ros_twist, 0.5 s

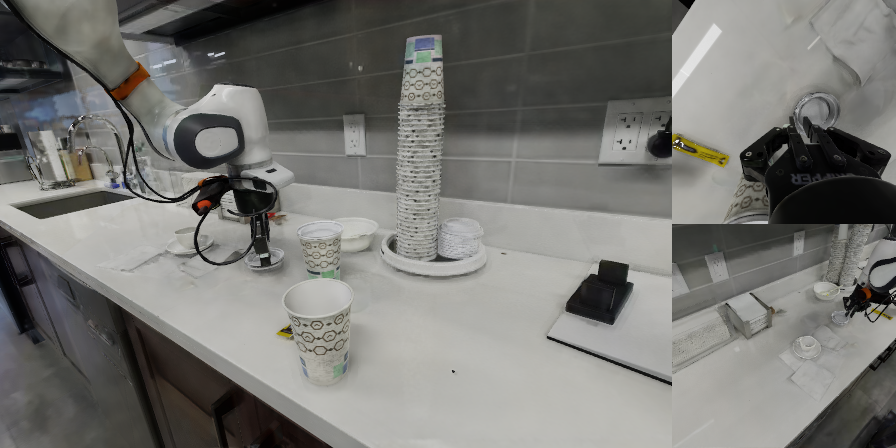R 556 -51 41, 9 8 -99, 70 70 13, 21. Camera 126 -581 332, 75 58 -32, 59 -81 -7

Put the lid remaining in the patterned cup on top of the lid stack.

twist: {linear: {x: 0.057, y: -0.128, z: 0.196}, angular: {x: -0.15, y: 0.10, z: 0.63}}
gripper: {position: 0.028}
